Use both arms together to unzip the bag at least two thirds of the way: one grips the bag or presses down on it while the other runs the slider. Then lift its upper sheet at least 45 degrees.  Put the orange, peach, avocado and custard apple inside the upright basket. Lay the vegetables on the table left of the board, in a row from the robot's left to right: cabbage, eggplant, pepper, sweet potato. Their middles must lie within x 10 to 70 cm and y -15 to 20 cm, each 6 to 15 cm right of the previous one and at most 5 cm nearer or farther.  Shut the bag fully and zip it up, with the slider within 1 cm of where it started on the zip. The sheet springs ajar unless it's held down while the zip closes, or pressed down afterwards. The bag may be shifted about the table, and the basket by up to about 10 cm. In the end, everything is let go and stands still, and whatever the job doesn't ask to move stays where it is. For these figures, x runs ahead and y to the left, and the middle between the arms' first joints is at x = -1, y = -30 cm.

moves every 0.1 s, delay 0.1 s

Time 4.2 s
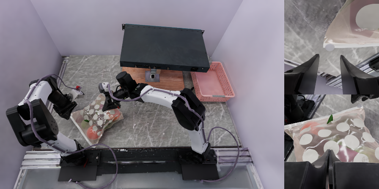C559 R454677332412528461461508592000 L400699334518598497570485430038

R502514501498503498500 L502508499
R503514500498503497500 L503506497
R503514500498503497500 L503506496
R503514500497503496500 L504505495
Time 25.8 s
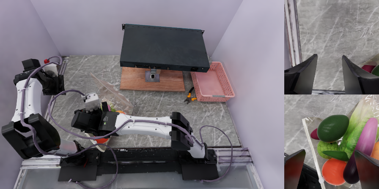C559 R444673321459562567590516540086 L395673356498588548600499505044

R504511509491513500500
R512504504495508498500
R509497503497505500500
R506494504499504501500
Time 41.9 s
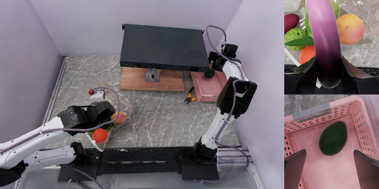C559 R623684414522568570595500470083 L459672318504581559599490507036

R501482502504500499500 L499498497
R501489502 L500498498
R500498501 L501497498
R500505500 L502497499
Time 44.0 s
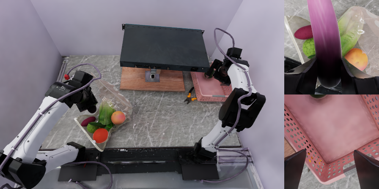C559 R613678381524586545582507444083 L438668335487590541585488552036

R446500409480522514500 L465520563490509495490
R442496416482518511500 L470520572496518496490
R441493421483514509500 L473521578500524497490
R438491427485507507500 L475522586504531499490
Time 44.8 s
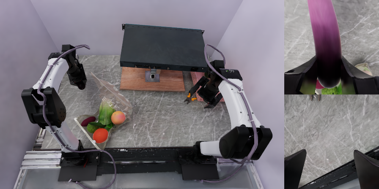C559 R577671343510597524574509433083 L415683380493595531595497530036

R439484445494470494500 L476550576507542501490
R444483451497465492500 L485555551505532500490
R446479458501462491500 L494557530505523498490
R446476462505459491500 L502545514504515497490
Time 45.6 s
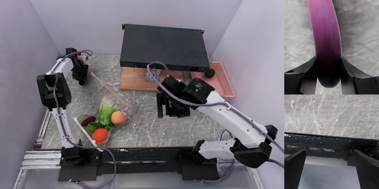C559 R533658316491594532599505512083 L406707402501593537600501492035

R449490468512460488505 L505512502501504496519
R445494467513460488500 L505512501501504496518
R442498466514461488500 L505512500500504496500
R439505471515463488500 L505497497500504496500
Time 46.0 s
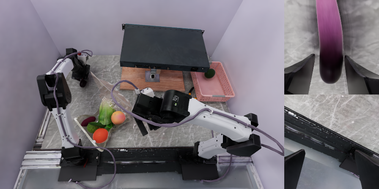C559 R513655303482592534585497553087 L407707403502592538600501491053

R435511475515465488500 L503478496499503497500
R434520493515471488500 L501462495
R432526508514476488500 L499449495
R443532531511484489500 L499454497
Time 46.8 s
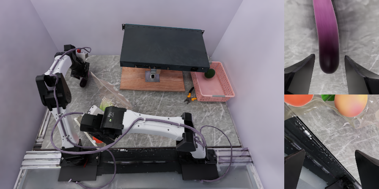C559 R477670304483591538552475581087 L408702403506593536599498488053

R489520554503500494500 L499476498503499500500
R494514531502498495500 L499476499504499500500
R497507514502497496500 L499479502504499500500
R502502501501497496500 L499486503503500500500
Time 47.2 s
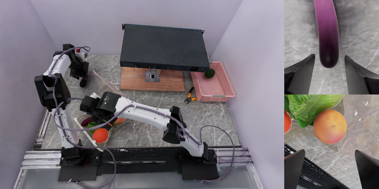C559 R472677323488590541555472579087 L408698401506593536599498488053

R502499498501497497500 L500496502
R502499498501498497500 L501506499
R503501498501498497500 L501509497
R503502498501498497500 L500508498
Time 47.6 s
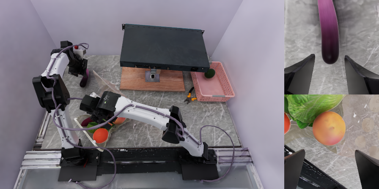C559 R472676324487590541554471579087 L407694402506592539599498488053

R504503499500499497500 L500508498
R504503499500500497500 L500508498
R503503499 L500508498
R502503500 L500508498
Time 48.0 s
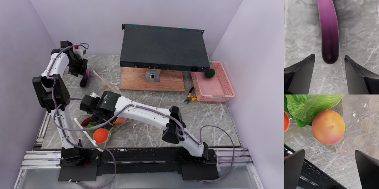C559 R472676324488591541552471580087 L407694402506592539599498488053

L500508498
R499498501 L500508498
R499497501 L500506499
R499497500 L500505500
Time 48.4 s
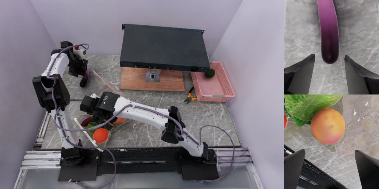C559 R473678324490591541552470580087 L407694402506592538599498488053

R499497500 L500504501
R499498500 L500504501
R499498500 L500504501
R499498500 L500502501
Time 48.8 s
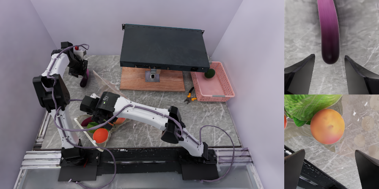C559 R473677324490591541552469580087 L407695402506592537599498488053

R499498500
R499498500 L500498501
R499498500 L500498501
R499498500 L500498501
R499498500 L500498501
R499498500 L500498501
L500498501
L500498501
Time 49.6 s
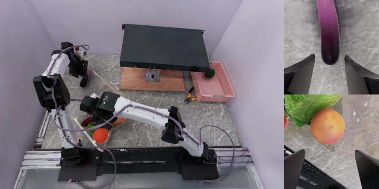C559 R473677324490591541552470580087 L407696401506593537599498488053

L500498501
L500498501
R496511503503501499500 L500498501
R493521506505501498500 L500498501
R492533510506502497500
R495546513505502496500
R499552515503502495500
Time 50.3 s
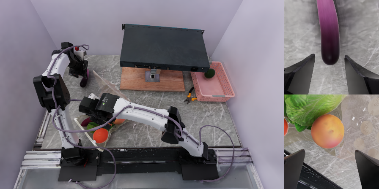C559 R471679325489589545552467578087 L407696402506593537599498488053

R500552516502502496500
R499543516
R500537517
R502528516
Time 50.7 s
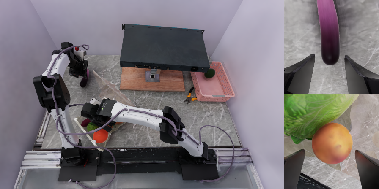C559 R470690327491588547552464578087 L407696402506593537599498488053

R504521513
R504517509500500497500
R506517507499500496500
R508517506499500495460
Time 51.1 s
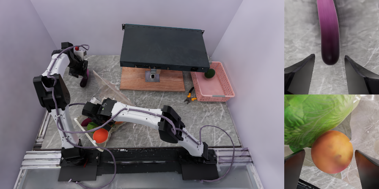C559 R469692329489587547554465577087 L407696402506593537599498488053

R509517506499500495460
R508516505499500495460
R506514503499500496460
R505512502499501497460
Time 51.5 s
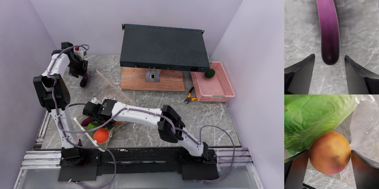C559 R469693330490587548553464577072 L407696402506593537599498488053

R505510501499501497460
R503500496498501497490
R502489492498501497490
R502474488498501497490
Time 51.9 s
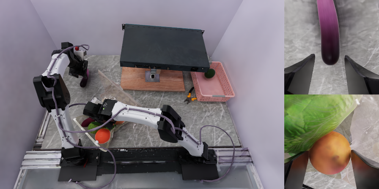C559 R470694330491587548552463577072 L407696402506593537599498488053

R502461484
R502449482
R503442481
R504453482
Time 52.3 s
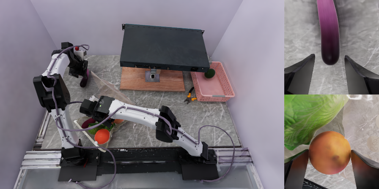C559 R469687330494588547552463577072 L407696402506593537599498488053

R507468483
R509482484
R505485487
R500484489501500503490
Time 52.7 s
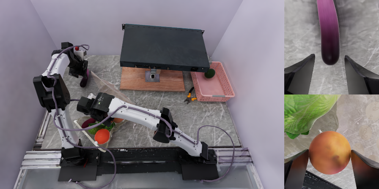C559 R470682328496589546551462577072 L407696402506593537599498488053

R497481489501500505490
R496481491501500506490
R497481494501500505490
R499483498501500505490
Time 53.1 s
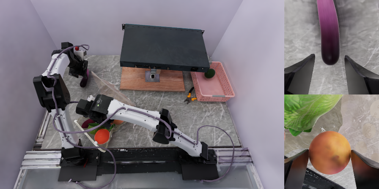C559 R470682326496589546551462577072 L407696402506593537599498488053

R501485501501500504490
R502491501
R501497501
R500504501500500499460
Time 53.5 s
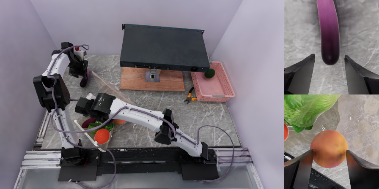C559 R470677325493588547553463577057 L407696402506593537599498488053

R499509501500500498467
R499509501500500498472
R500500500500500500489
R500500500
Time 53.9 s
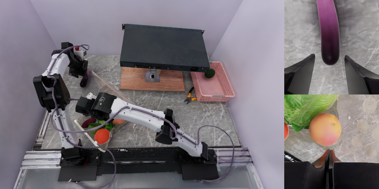C559 R470676325492588547553464577000 L407696402506593537599498488053

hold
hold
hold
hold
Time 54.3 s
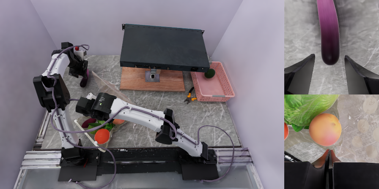C559 R470676325492588547553464577000 L407696402506593537599498488053

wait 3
R503502500494495499514
R507506500488491498511
R509509499483484497531
R510507501481479498520
R507502501483474499528
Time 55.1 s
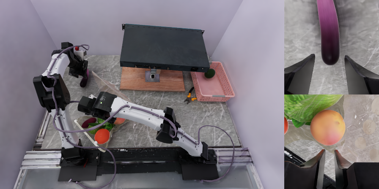C559 R472679325493592538546469583023 L407696402506593537599498488053

R504499498485469500515
R501498496488466500521
R500498495489464500512
R500498497492464500518
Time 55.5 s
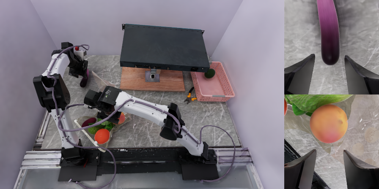C559 R475680325488597523524480595051 L407696402506593537599498488053

R499498499493464501511
R499497500495464501517
R497496500496464501510
R496495501498464501517
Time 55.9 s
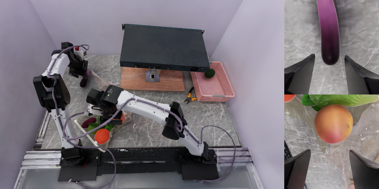C559 R476681325485598514494485599071 L407696402506593537599498488053

R496496500499464501511
R496496500501464500511
R495495500502465499500
R492495500504465498500
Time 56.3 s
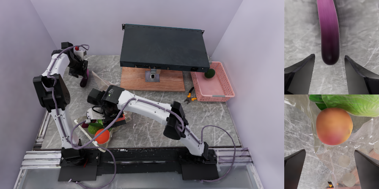C559 R475681326483598510464485592086 L407696402506593537599498488053

R491496499506466496500
R491497500509468493500
R491499499512469490500
R493502500513474487500
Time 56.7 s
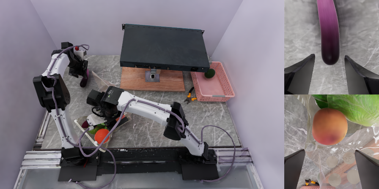C559 R474680327483598512440480578087 L407696402506593537599498488053

R495508501514478485500
R499513502509485486500
R502513502505490489500
R502509502502494493500
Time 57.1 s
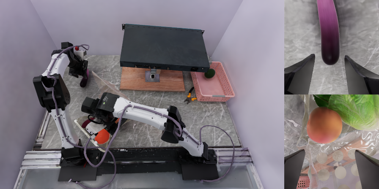C559 R472679327489597522425478562087 L407696402506593537599498488053

R501506501500496495500
R500506500499497496500
R500507500499497496500
R500507499499498496500
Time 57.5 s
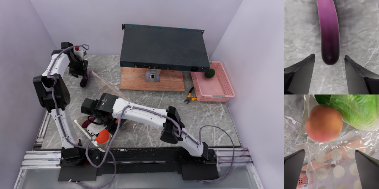C559 R472679327490597523423478560087 L407696402506593537599498488053

R501508498499498497500
R501504499
hold
hold
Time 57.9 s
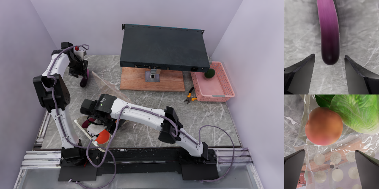C559 R471681328492597523421480558087 L407696402506593537599498488053

hold
hold
hold
hold
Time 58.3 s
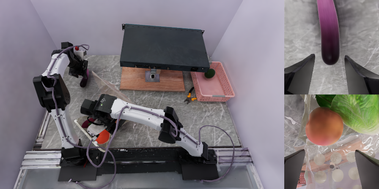C559 R472681328493597523421480558087 L407696402506593537599498488053

R501498499
R500497499
R500496500
R499495500
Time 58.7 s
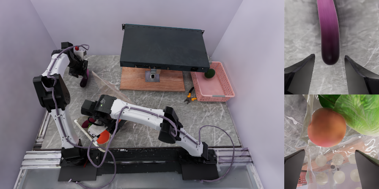C559 R472683327494597522421482558087 L407696402506593537599498488053

R499495500
R497505500496501500500
R496516501492502498500
R495524502492502498500
R496535503492502496500
R500542505494502494500
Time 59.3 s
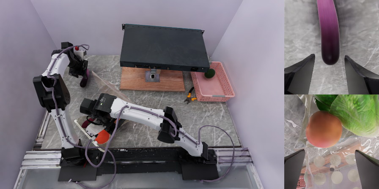C559 R470681327491598520421481559087 L407696402506593537599498488053

R501543505495501494500
R500540505497501496500
R498537505498501497500
R497529506
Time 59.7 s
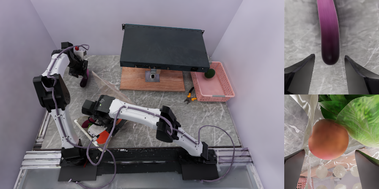C559 R472690327496599515421487560087 L407696402506593537599498488053

R496521506
R497518505
R499518504
R499518504498501498500
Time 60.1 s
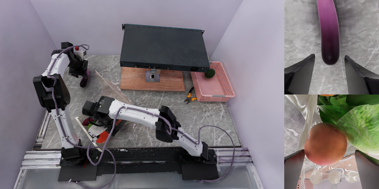C559 R471691327495599516421487560087 L407696402506593537599498488053

R499518504498501498500
R500518504498501498500
R499515503
R498511500
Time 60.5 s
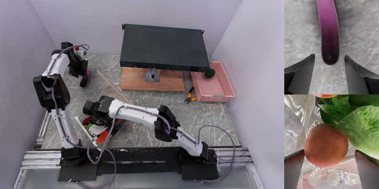C559 R471693328497599515422488561087 L407696402506593537599498488053

R497507498
R496503497
R497502497
R497502498
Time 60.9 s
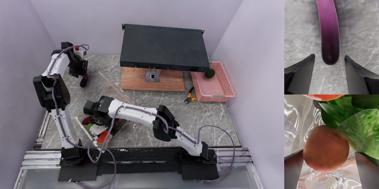C559 R472695329498599514422489562087 L407696402506593537599498488053

R497502498
R497501498
R498501498
hold
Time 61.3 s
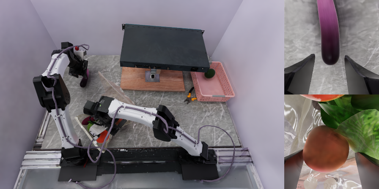C559 R471696329497599514422489562087 L407696402506593537599498488053

hold
hold
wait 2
R500501501497500498500
R499502503494500497500
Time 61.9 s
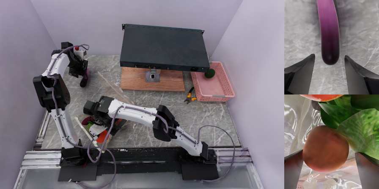C559 R471696329497599514422488562087 L407696402506593537599498488053

R498503504493500496494
R499505502493500497494
R501504501494500498495
R500502499496500500500
